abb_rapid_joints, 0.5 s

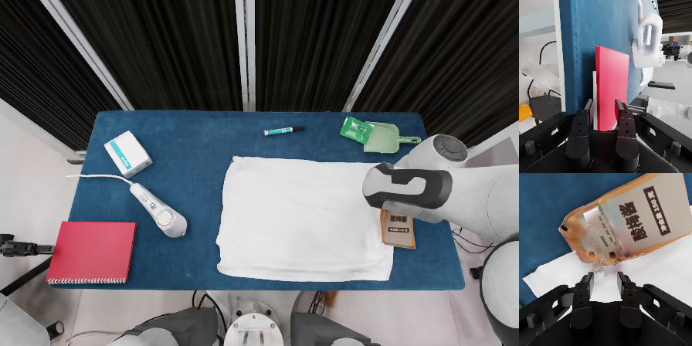R joints -18 19 3 -140 -1 160 58, 467 -376 39, 1 1 -100, -89 46 -1, 34. L joints 41 50 30 -100 -40 79 43, 252 590 49, 7 -87 -48, 3 -48 88, 30. Camera 189 -5 858, 38 1 -93, 5 -100 1
T_ROB_R: MoveAbsJ [-18.3,19.4,2.6,-140.4,-1.4,160.1,58.1], vmax, fine, tool0;
T_ROB_R: g_MoveTo 33.8;
T_ROB_L: MoveAbsJ [40.8,50.4,30.4,-100.1,-40.3,78.8,43.5], vmax, fine, tool0;
T_ROB_L: g_MoveTo 30.1;

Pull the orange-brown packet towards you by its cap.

T_ROB_R: MoveAbsJ [-18.0,22.4,1.8,-137.9,-2.2,160.0,57.3], vmax, fine, tool0;
T_ROB_R: g_MoveTo 0.0;
T_ROB_L: MoveAbsJ [41.7,48.2,32.3,-95.3,-37.4,73.0,41.5], vmax, fine, tool0;
T_ROB_L: g_MoveTo 30.2;
